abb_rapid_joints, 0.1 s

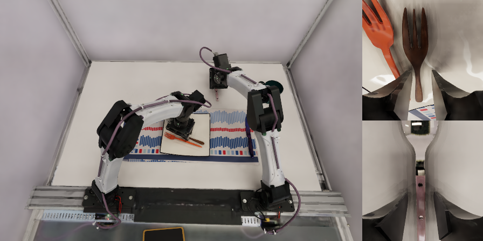R joints 18 140 113 -26 8 12, 566 -145 18, 62 3 -78, 5 -100 0, 36. L joints -46 119 88 -53 -7 -110, 272 5 27, 3 6 -100, 91 -41 0, 25. Camera -124 16 842, 50 2 -87, 2 -100 -1
T_ROB_R: MoveAbsJ [17.6,139.8,112.5,-25.8,8.3,11.6], vmax, fine, tool0;
T_ROB_R: g_MoveTo 36.0;
T_ROB_L: MoveAbsJ [-46.5,118.9,87.9,-53.1,-6.8,-109.9], vmax, fine, tool0;
T_ROB_L: g_MoveTo 25.4;

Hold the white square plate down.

T_ROB_R: MoveAbsJ [17.8,142.9,112.5,-26.4,8.3,11.6], vmax, fine, tool0;
T_ROB_R: g_MoveTo 36.9;
T_ROB_L: MoveAbsJ [-46.4,122.4,87.4,-52.6,-6.7,-110.3], vmax, fine, tool0;
T_ROB_L: g_MoveTo 25.5;
